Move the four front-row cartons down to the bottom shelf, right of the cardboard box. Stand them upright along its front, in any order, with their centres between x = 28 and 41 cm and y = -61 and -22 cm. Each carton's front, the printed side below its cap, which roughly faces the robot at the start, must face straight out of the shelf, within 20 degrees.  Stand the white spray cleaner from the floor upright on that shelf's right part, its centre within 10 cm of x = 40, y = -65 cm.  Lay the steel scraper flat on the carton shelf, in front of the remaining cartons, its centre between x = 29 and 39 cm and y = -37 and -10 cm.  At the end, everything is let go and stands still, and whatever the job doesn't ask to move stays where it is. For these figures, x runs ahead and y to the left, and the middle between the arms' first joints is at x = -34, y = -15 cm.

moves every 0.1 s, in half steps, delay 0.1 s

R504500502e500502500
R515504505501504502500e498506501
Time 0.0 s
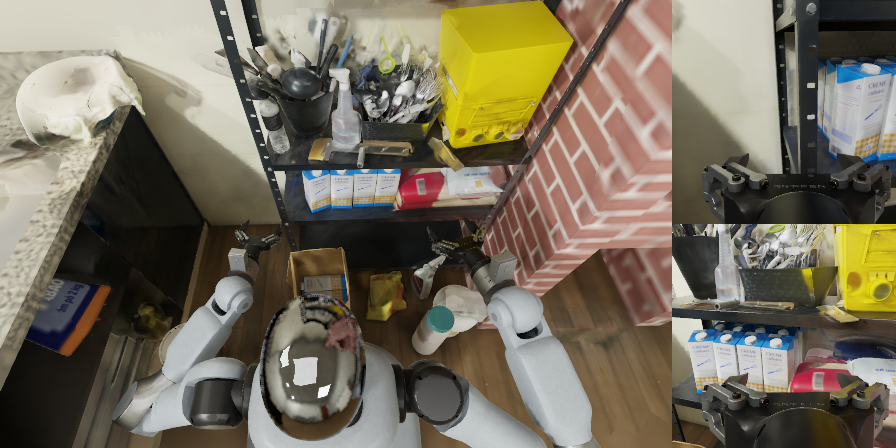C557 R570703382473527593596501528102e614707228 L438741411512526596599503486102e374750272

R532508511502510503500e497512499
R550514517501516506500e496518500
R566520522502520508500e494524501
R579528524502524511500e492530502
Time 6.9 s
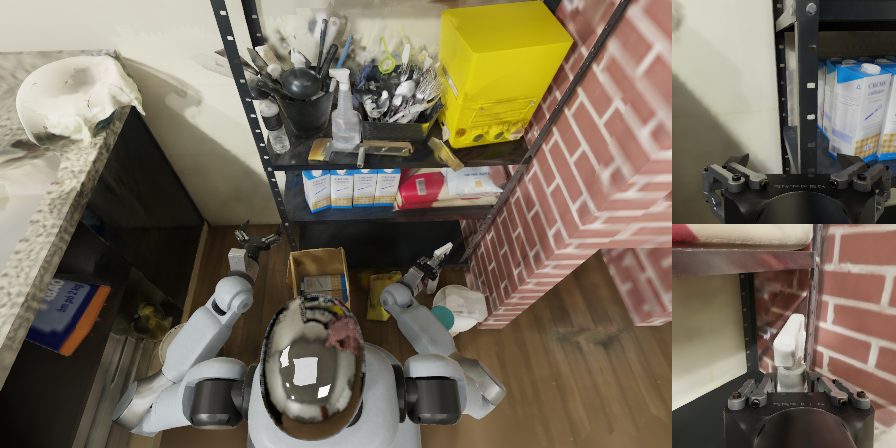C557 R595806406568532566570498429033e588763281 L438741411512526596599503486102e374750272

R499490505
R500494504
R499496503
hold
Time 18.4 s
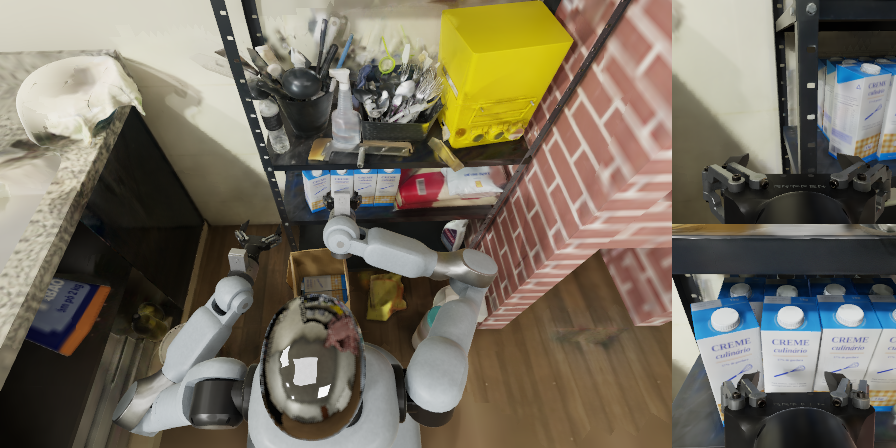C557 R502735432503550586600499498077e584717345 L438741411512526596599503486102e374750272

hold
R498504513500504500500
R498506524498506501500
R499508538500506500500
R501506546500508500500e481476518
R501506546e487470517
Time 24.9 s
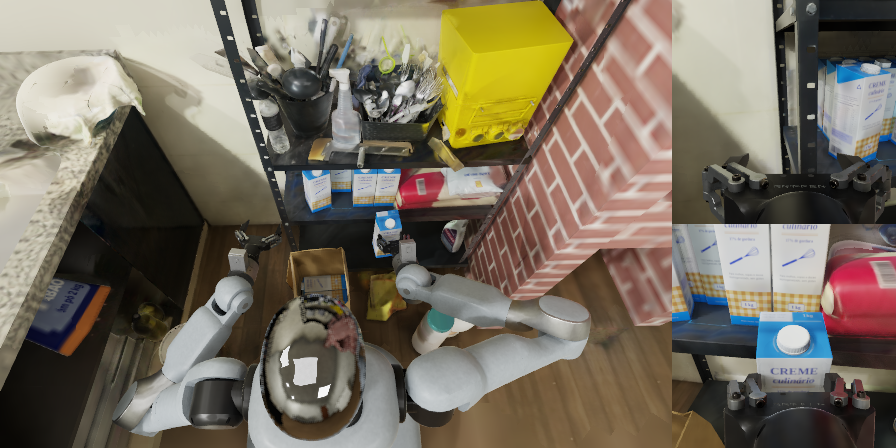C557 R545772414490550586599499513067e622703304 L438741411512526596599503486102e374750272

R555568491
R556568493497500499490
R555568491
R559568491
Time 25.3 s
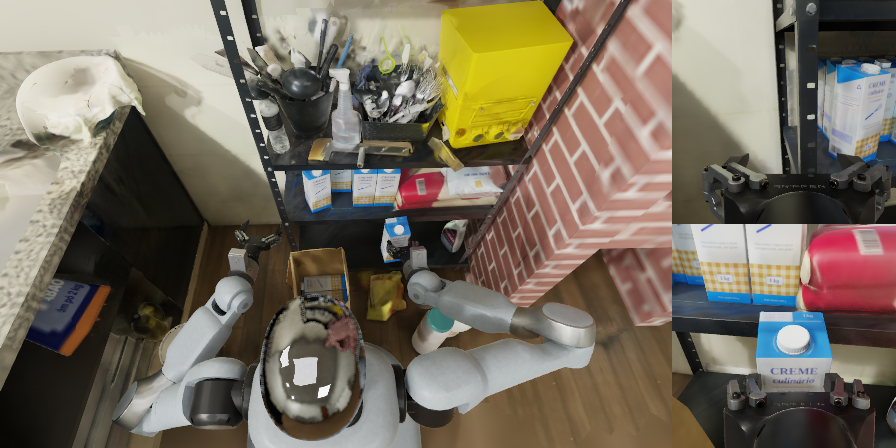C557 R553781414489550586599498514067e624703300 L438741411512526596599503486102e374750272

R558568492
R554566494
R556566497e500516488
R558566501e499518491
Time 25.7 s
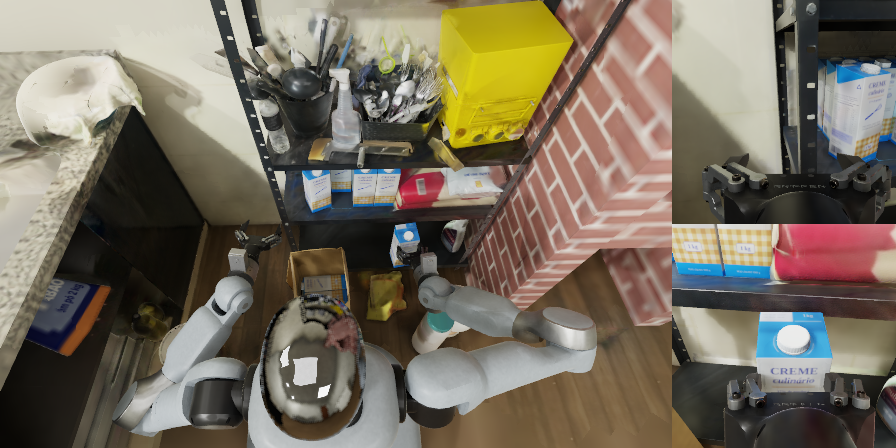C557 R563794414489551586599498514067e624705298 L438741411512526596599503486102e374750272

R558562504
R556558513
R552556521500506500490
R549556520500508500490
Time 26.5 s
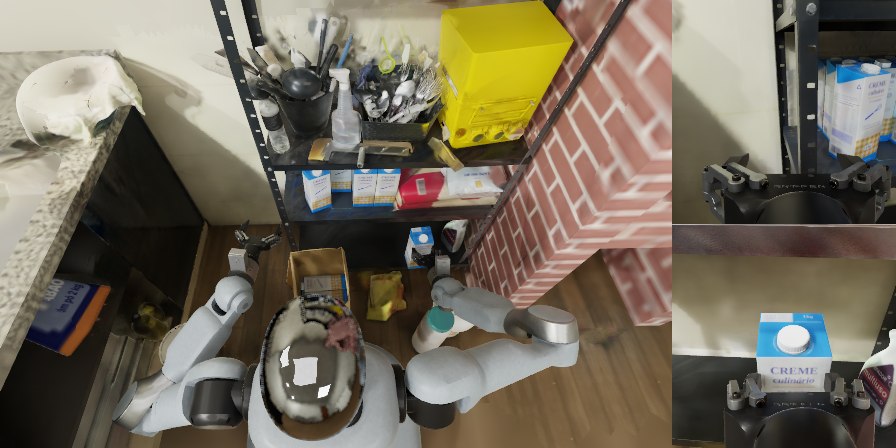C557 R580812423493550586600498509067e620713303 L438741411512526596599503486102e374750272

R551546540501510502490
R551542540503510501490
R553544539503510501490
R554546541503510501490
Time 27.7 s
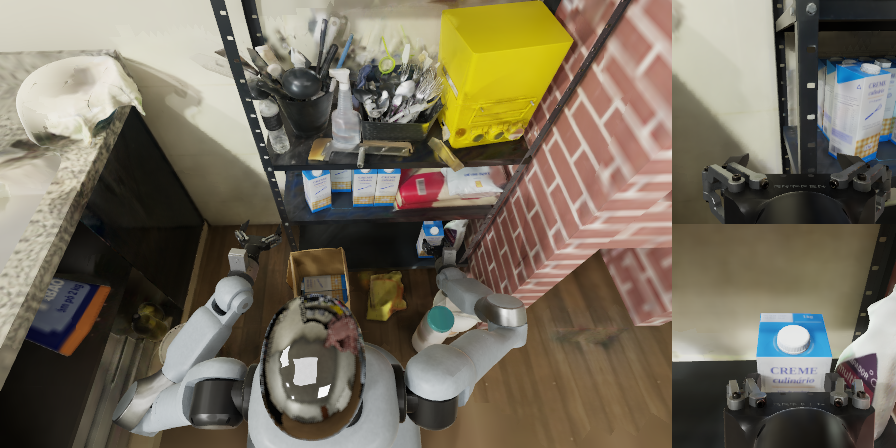C557 R598834445500547588600499500068e604732318 L438741411512526596599503486102e374750272

R514522496500504500522
R516510495500504500522
R516506495501504502518
R512520484496504500506
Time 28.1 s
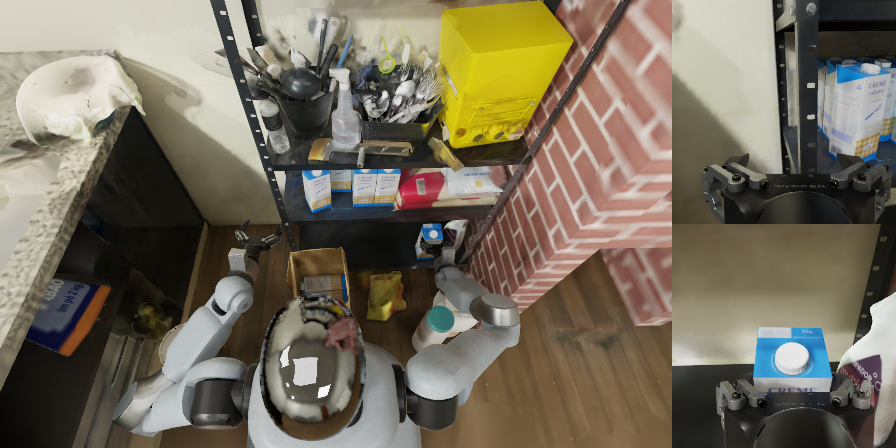C557 R598834448501544590600499500085e602734319 L438741411512526596599503486102e374750272

R511526480496502500500
R506528478
R506522483
R502502483
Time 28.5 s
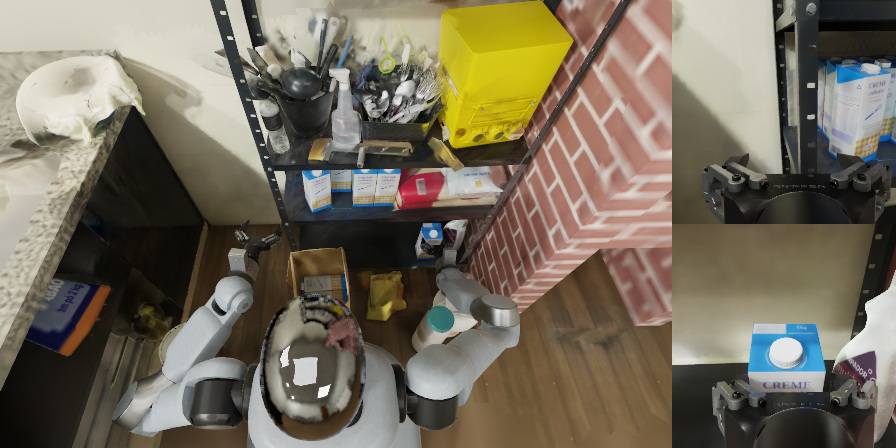C557 R600836446501545589600499499088e603733318 L438741411512526596599503486102e374750272

R501484478497502499500
R501460462496500500500
R498440453
R499448459498500501500
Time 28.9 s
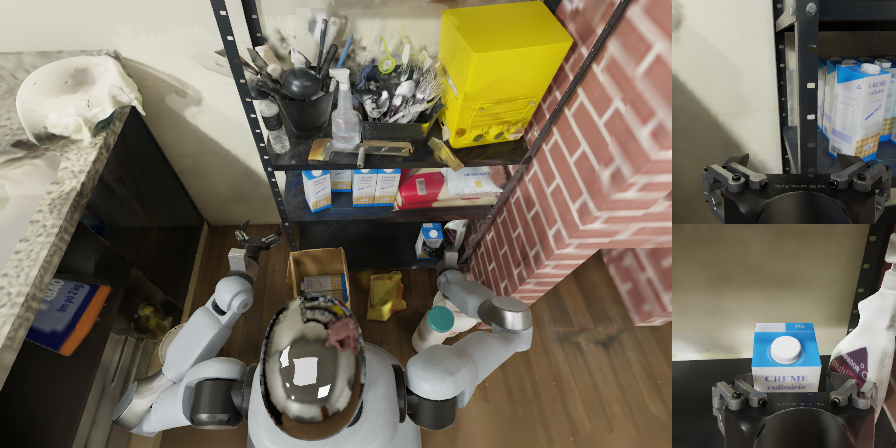C557 R600829439502547588600499498089e609728314 L438741411512526596599503486102e374750272

R495466471
R495484487
R497496495
hold
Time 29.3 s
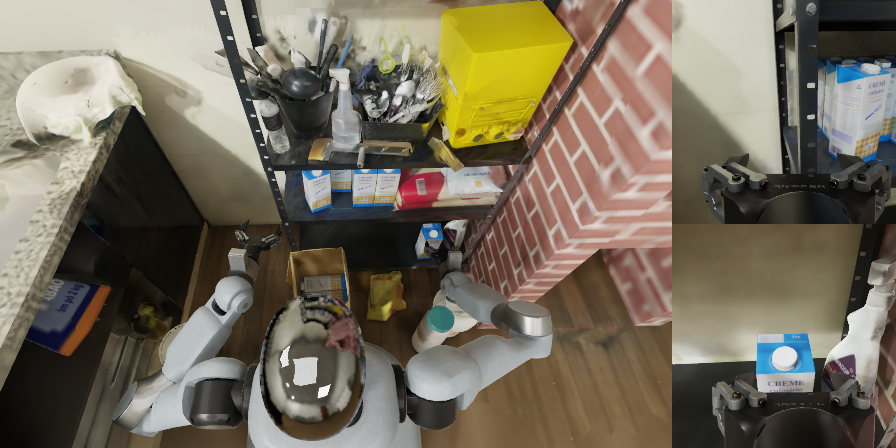C557 R600824435502548588600499498089e614723309 L438741411512526596599503486102e374750272

hold
hold
R499492491
R500482484
R500458465
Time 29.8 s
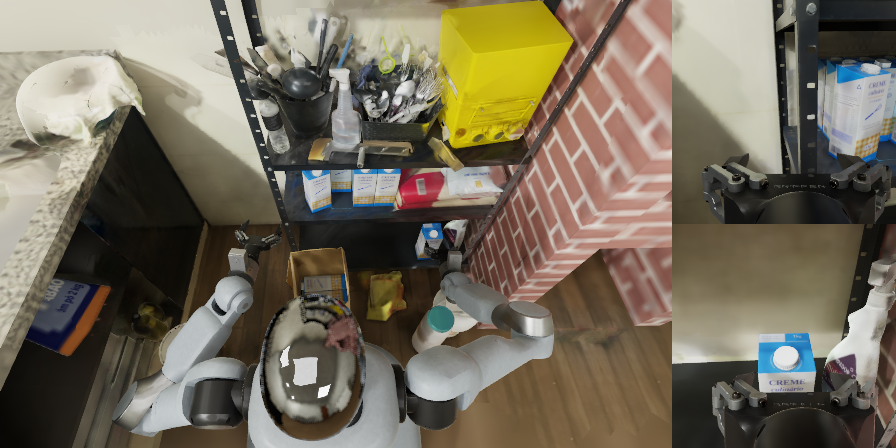C557 R600823434502548588600499498089e616720307 L438741411512526596599503486102e374750272

R499438447
R487420443498498501500
R473412446
R449406467501496502500
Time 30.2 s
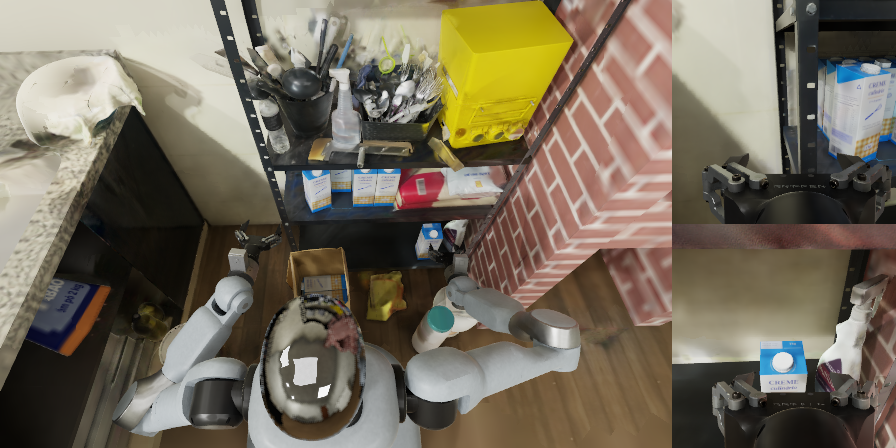C557 R600811424503549587600498498089e622712299 L438741411512526596599503486102e374750272

R430408483501494502500
R420404493502494503500
R422402497504494502500
R426404499503494501500
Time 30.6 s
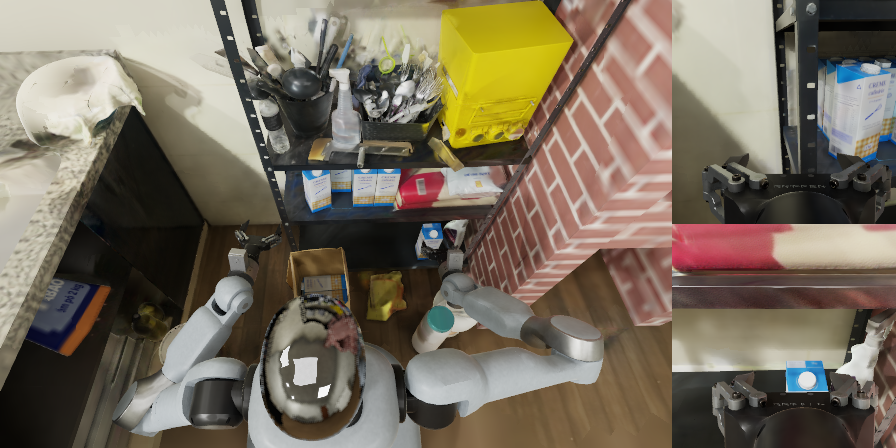C557 R588794420500550587600498501089e626704292 L438741411512526596599503486102e374750272

R424404500503494501500
R424402505504494502500
R424404509502494503500
R428404519501500502500
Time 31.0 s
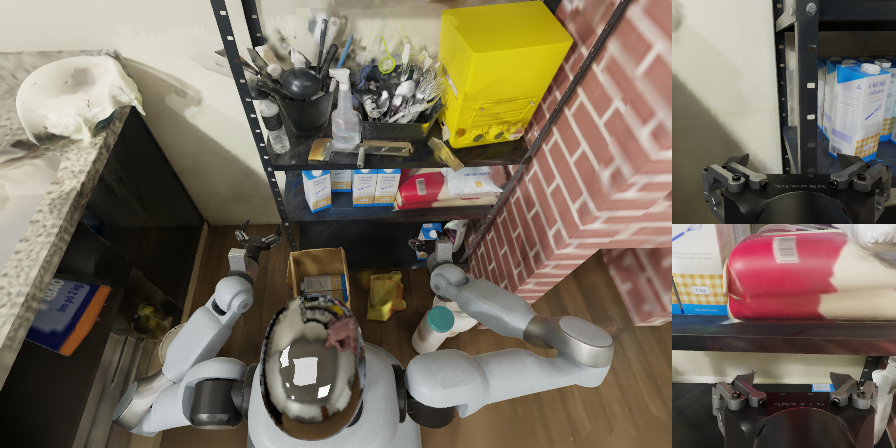C557 R573776419497550587600498504089e626701292 L438741411512526596599503486102e374750272

R427402526503506501500
R419404531503504501500e483524554
R422406536501504502500e477526564
R426408541502506503500
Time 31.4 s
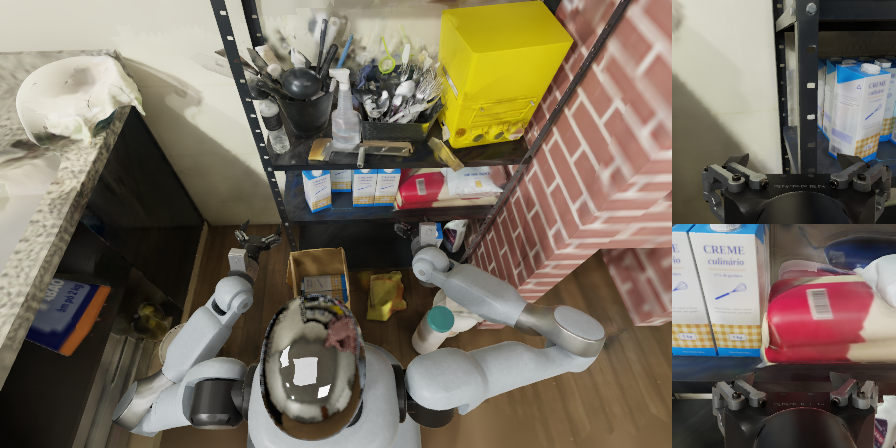C557 R560759424501550586600497500089e624702300 L438741411512526596599503486102e374750272

R426408541501506502500
R433412539501506502500
R440416540
R459442529503504501500
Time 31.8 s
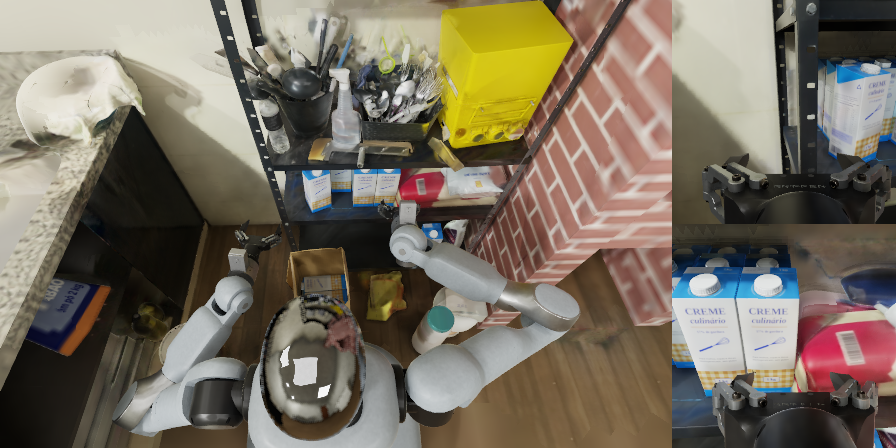C557 R547743430505551586600498495089e617705315 L438741411512526596599503486102e374750272

R474460520
R487482510
R499492505
hold
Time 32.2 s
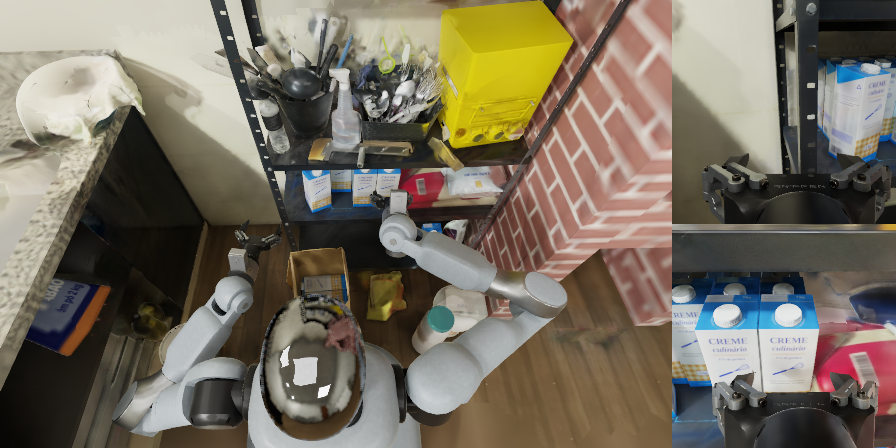C557 R542736433506550586600498494089e613705322 L438741411512526596599503486102e374750272

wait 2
R503502512
R502502524
R503502537498498501500
R506502545
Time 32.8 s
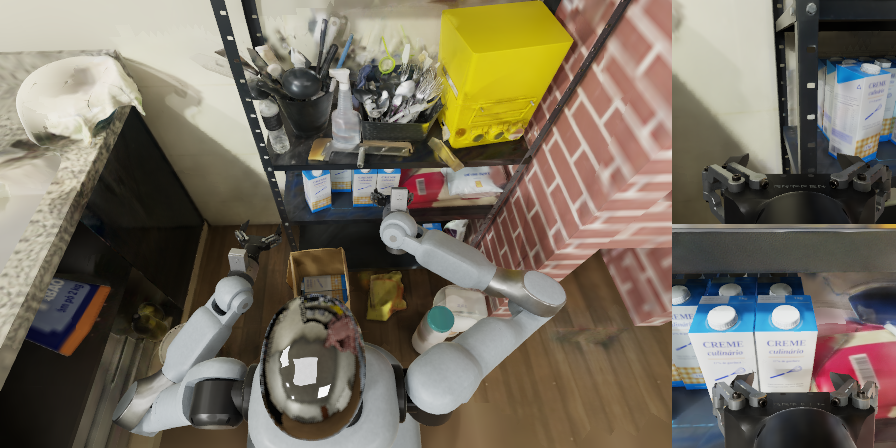C557 R542737436506551586600498494089e612705323 L438741411512526596599503486102e374750272

R509500548
R504498542
R499498526
R500498521
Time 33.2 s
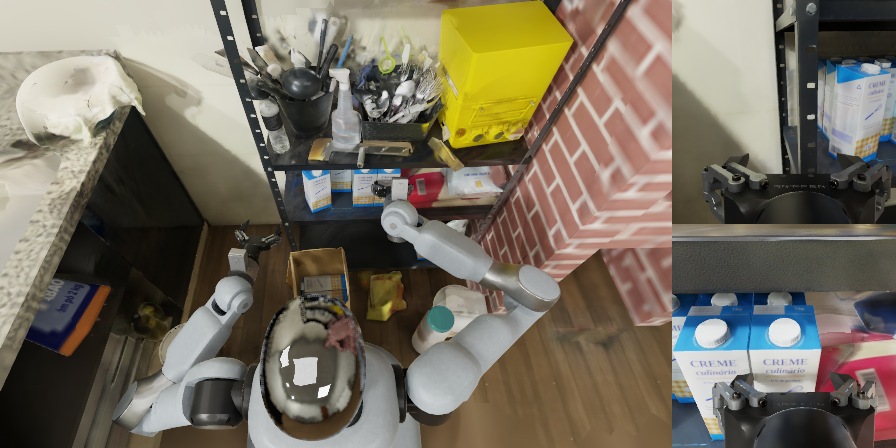C557 R544737445506551586600499494089e610705326 L438741411512526596599503486102e374750272

R499500522
R499498519
R499500510500500500460
R499500503502498499460
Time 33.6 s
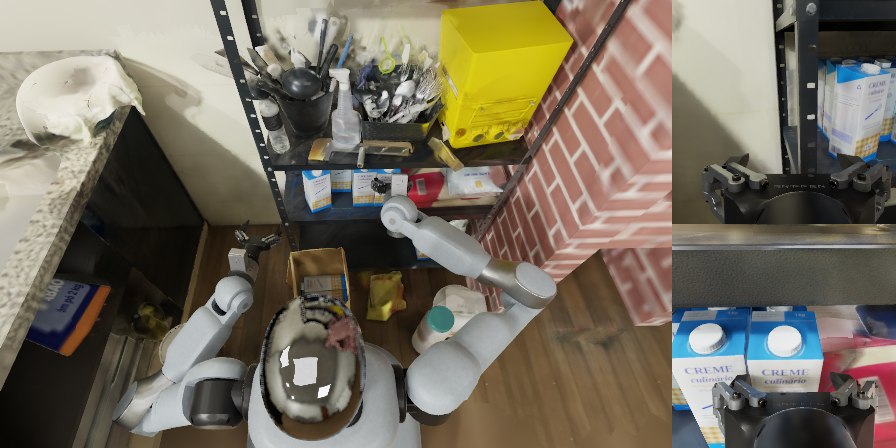C557 R543737448505551586600499495080e609705328 L438741411512526596599503486102e374750272

R504500502502500499460
R505502501500502500460
R505500501500502500460
R505500501500502500460
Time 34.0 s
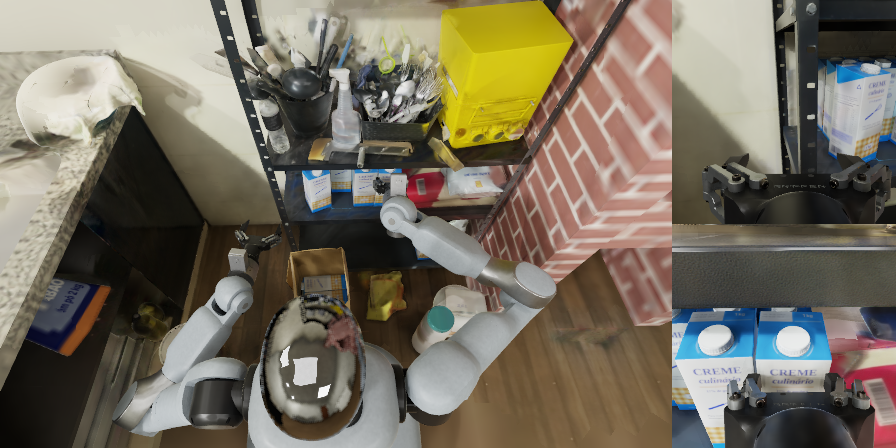C557 R542736448504551586600498496067e609705328 L438741411512526596599503486102e374750272

R505502501500502500460
R505500501
R504492502
R503484501
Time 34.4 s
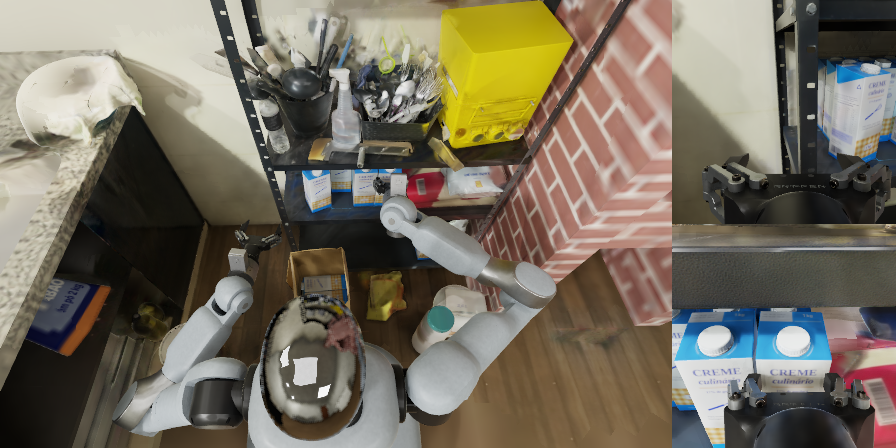C557 R542736448505551586600499495067e609705328 L438741411512526596599503486102e374750272

R503478501
R504472502
R502474503
R502476503
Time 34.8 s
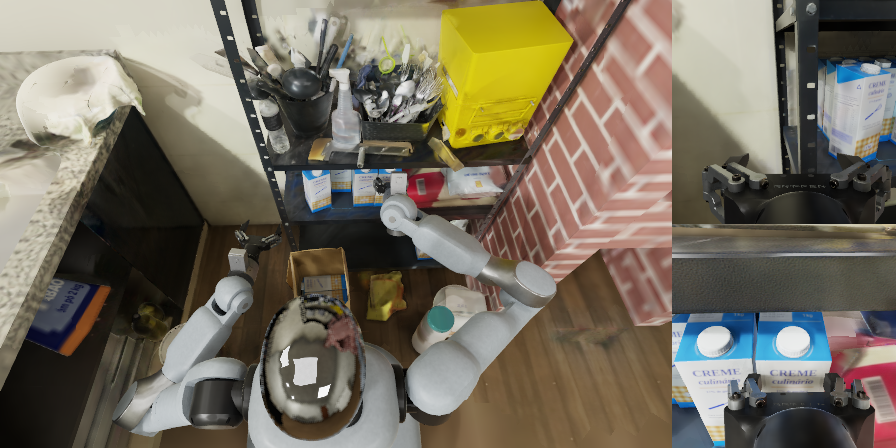C557 R543736447505553585600499495067e608704328 L438741411512526596599503486102e374750272

R503476505e503486498
R503476505e503486498
R503476505
R503476505
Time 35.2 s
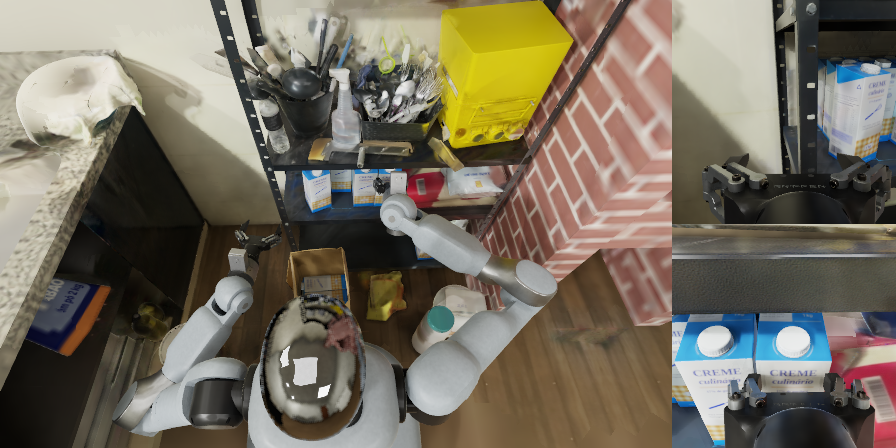C557 R542736447505553584600498495067e609703328 L438741411512526596599503486102e374750272

R503478505
R502480503
R500484504
R500488504
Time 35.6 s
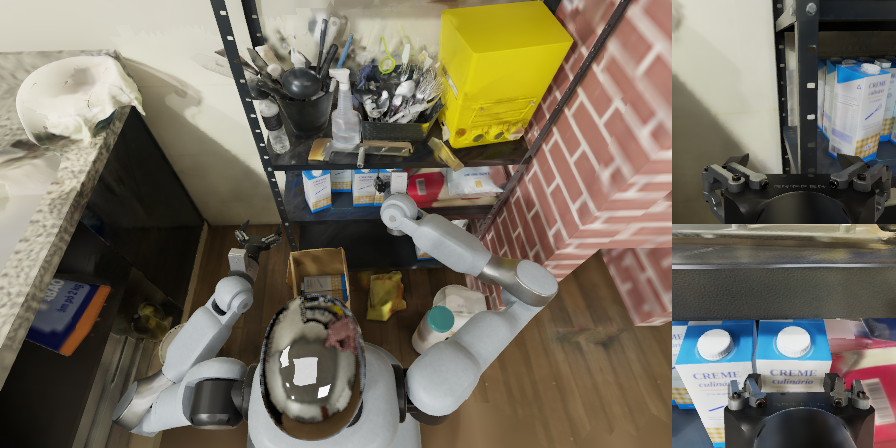C557 R543735448505552585600498495067e609702328 L438741411512526596599503486102e374750272

R499494503
hold
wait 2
R499496487500498500490
R499494475
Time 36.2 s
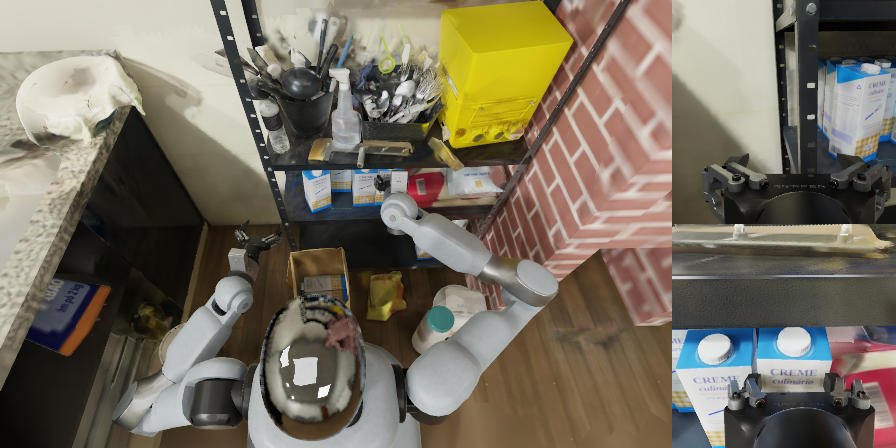C557 R543734448505552585600498495067e609702328 L438741411512526596599503486102e374750272

R500492449500494500490
R499494431498492501490
R500498437498494501490
R499500438497494499490
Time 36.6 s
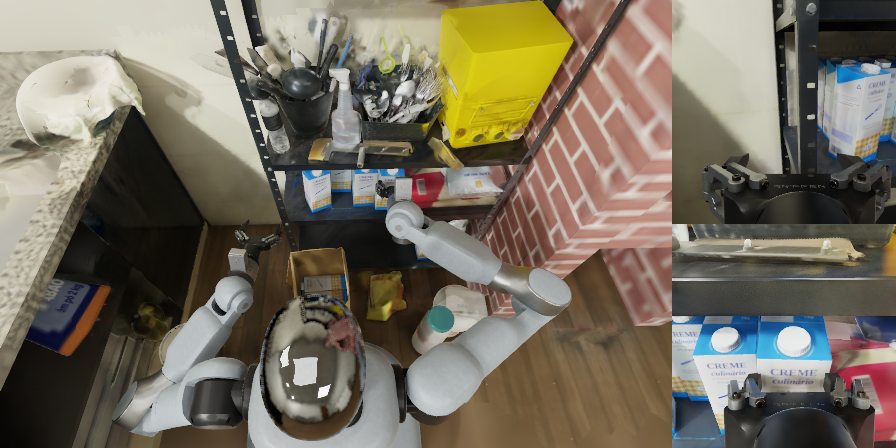C557 R543730437501550586600499499067e614701320 L438741411512526596599503486102e374750272

R498502429497492499490
R498502425497492499490
R501514426497492499490
R502526425497490499490
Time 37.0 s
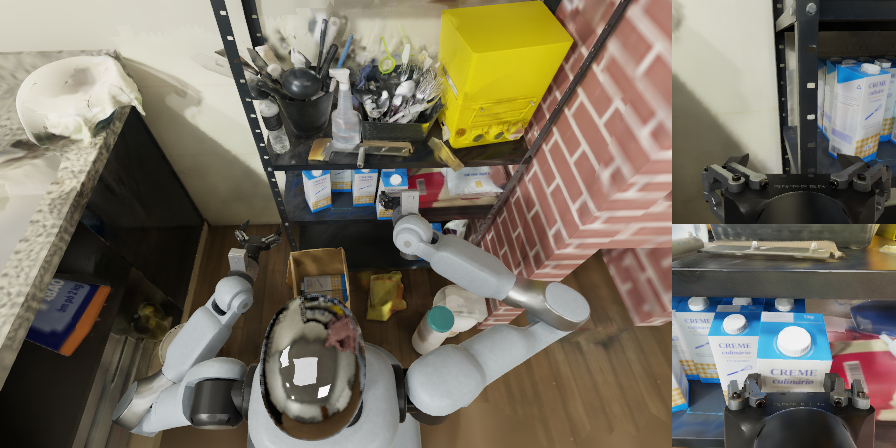C557 R544728424498550587600498503067e620699311 L438741411512526596599503486102e374750272

R500532428496490500490
R502556448496492500490
R503576466497494502490
R508588470492496502490
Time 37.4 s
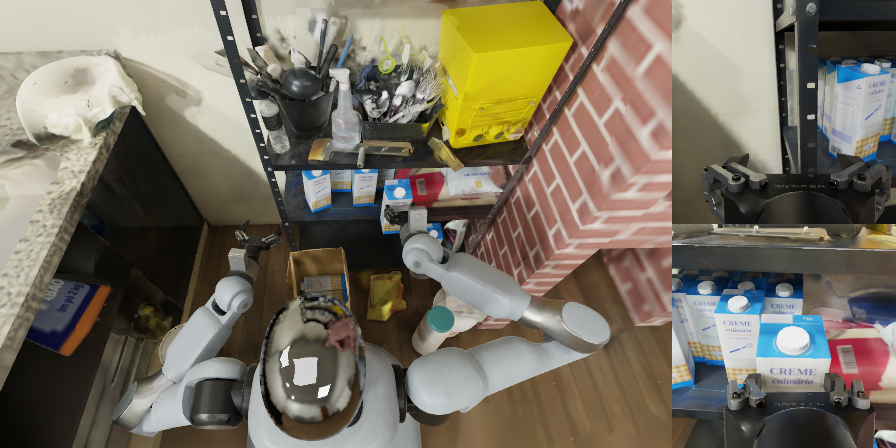C557 R547734416495549587600498507067e624698300 L438741411512526596599503486102e374750272

R510590478492496502490
R510588485494496501490
R511590487494498501490
R514590487494498501490
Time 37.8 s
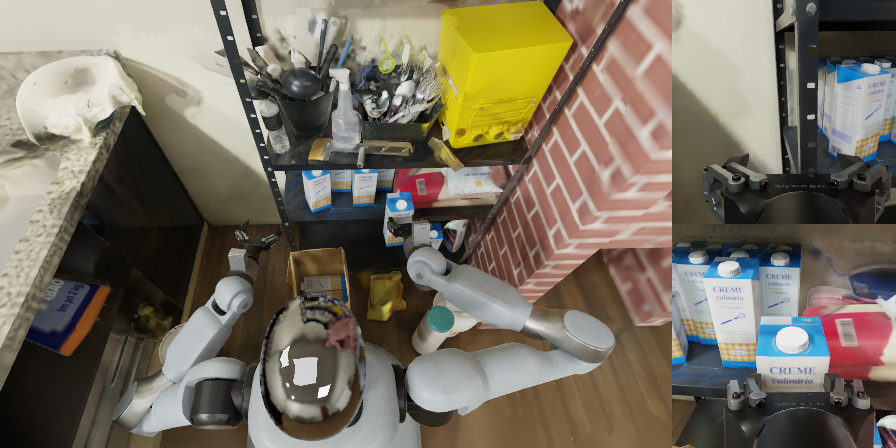C557 R550746415494549587600498508067e626699296 L438741411512526596599503486102e374750272

R513592486494496501490
R513590486494496501490
R513590486494498501490
R514590487494498501490
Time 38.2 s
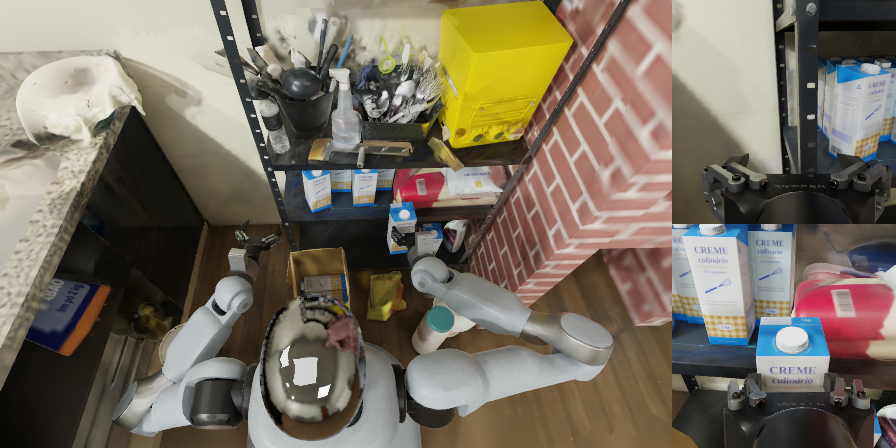C557 R555760415493549587600497509067e626701293 L438741411512526596599503486102e374750272

R511588487494498501490
R510590485495498503490
R508590486495496503490
R510588485492498502490
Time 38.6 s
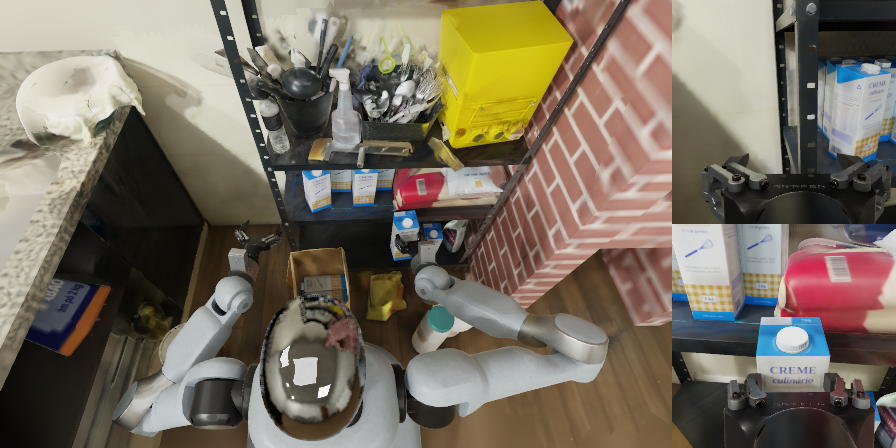C557 R559774415493549587599497510067e625703293 L438741411512526596599503486102e374750272

R513588486494498501490
R509586488
R510586485495498503490
R511588491493498504490
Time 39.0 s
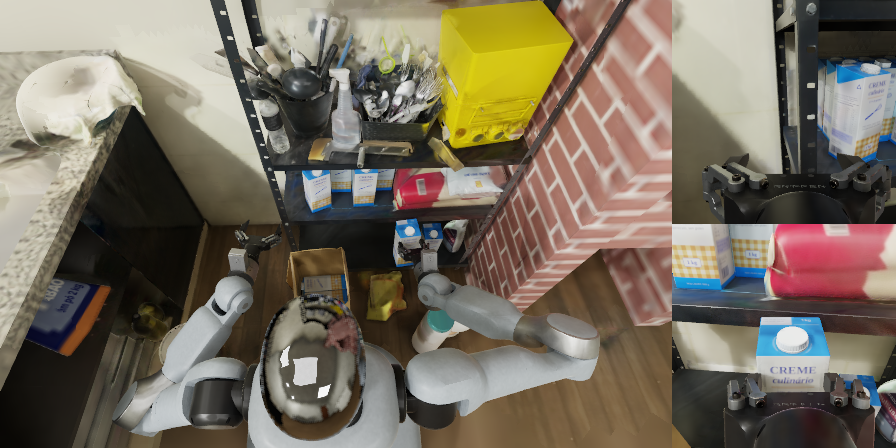C557 R563787415492549587599497511067e624707295 L438741411512526596599503486102e374750272

R510586501495498503490e490536511
R511580503e488538512
R512576512498502504490
R510572524499504503490
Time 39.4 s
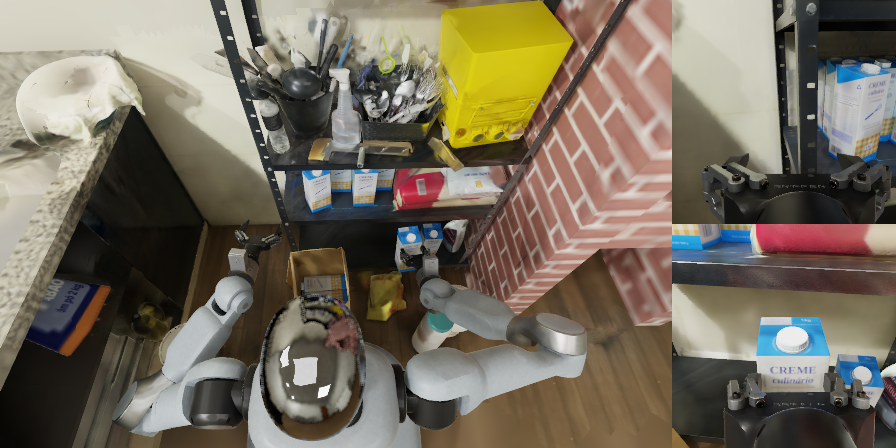C557 R567802417492550586599497511067e622713298 L438741411512526596599503486102e374750272

R509566527499506503490
R506564531499506503490
R508564537499506503490
R508560537499506503490
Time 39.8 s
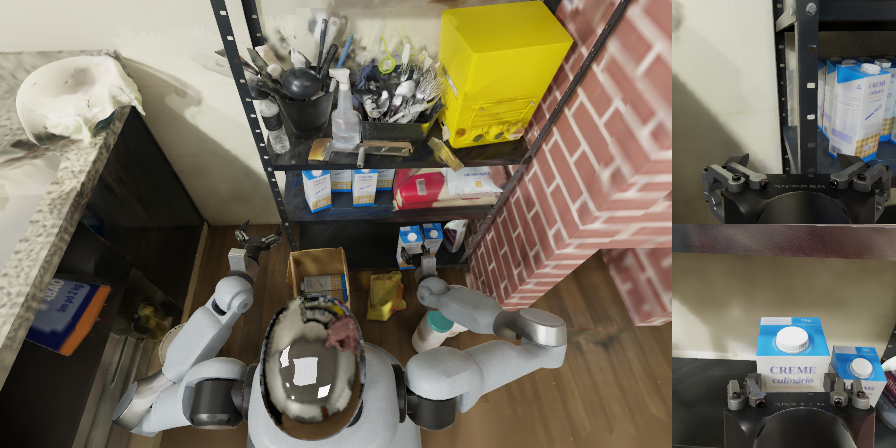C557 R570813425495549587600497507067e617720304 L438741411512526596599503486102e374750272

R509558539500508504490
R508558542500508504490
R508556542499506503490
R509558539501506502490
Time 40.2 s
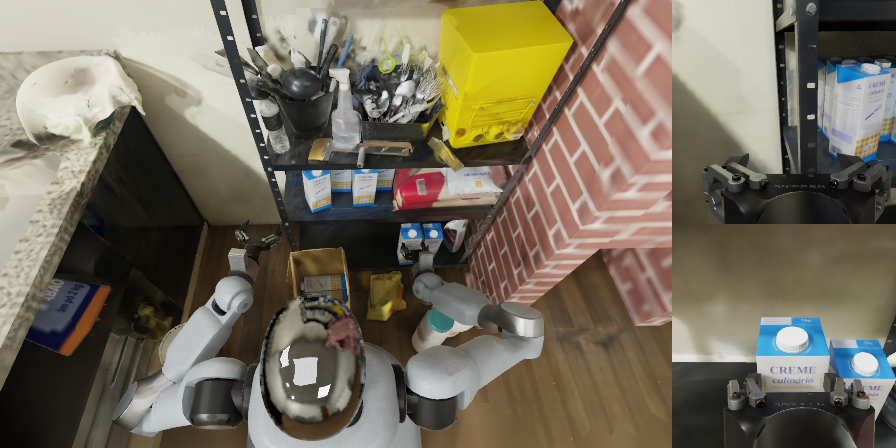C557 R573823435499547588600497502067e610729311 L438741411512526596599503486102e374750272

R510560541502508503490
R505544520499506503490
R500536507
R497538506
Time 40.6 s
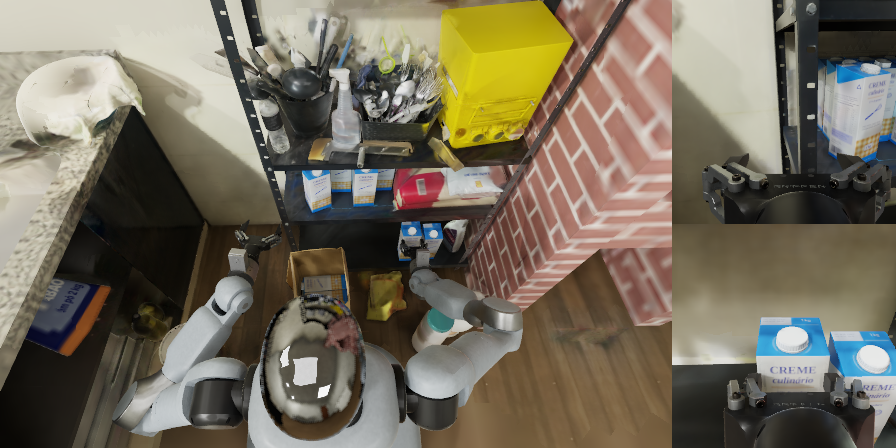C557 R575831443503546589600497498067e602736317 L438741411512526596599503486102e374750272

R496540505
R493538500
R493526495498500504523
R491518492498500504523
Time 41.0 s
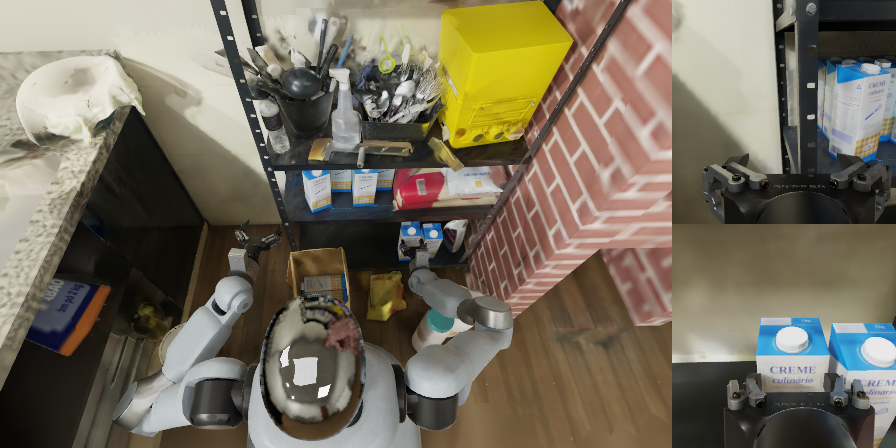C557 R576835445503545589600497498068e599738319 L438741411512526596599503486102e374750272

R490518487498498504519
R490528478495498503506
R493532476492500502500
R496532477492500502500
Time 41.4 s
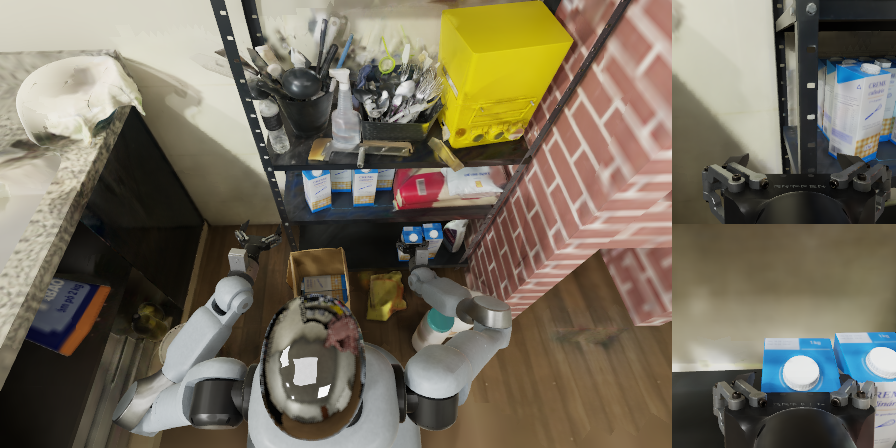C557 R575833447502544590600499498088e598738319 L438741411512526596599503486102e374750272

R495526480494498501500
R497510479
R497496479
R495468468
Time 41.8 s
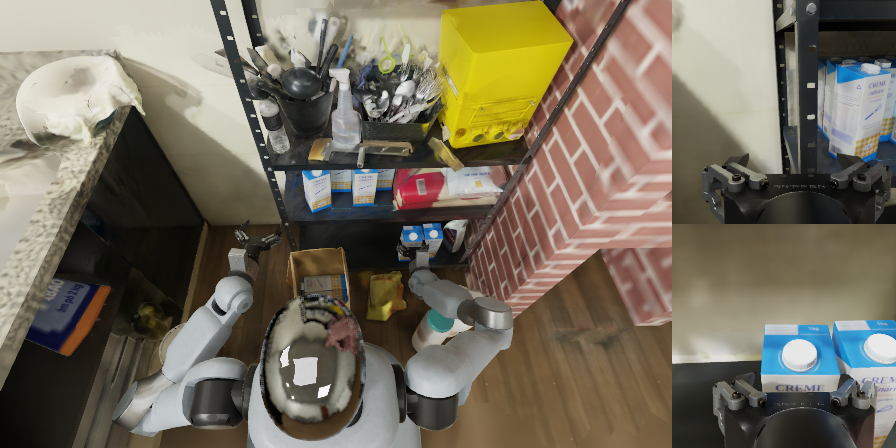C557 R575834444502546589600499498088e601737317 L438741411512526596599503486102e374750272

R493450456497500499500
R492434442
R485422439498498504500e558452445
R485428442e552456446
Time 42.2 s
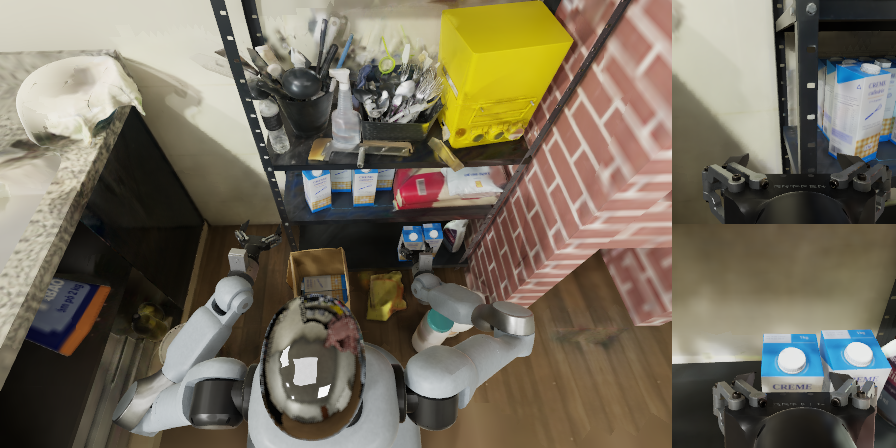C557 R576825434504547588600498497088e609730311 L438741411512526596599503486102e374750272

R486434448
R487456461498498501500
R490472476
R492484491
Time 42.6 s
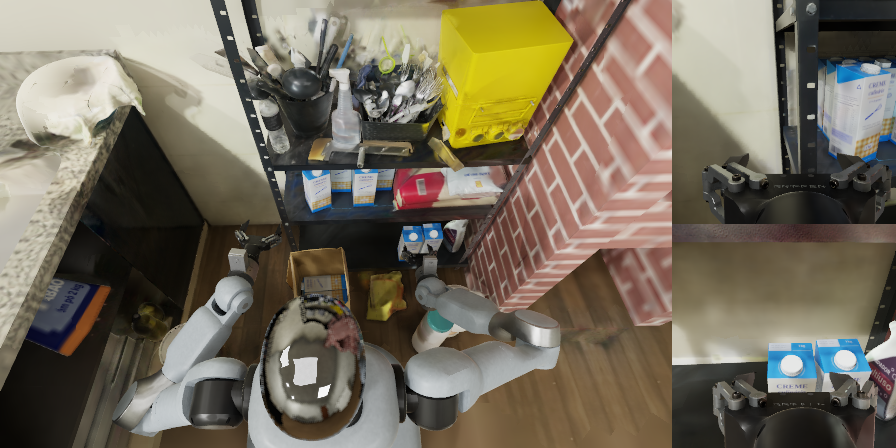C557 R575814425503549587600498498088e617723303 L438741411512526596599503486102e374750272

R495492499
R497496502
R497496502
R497496502
R497496502
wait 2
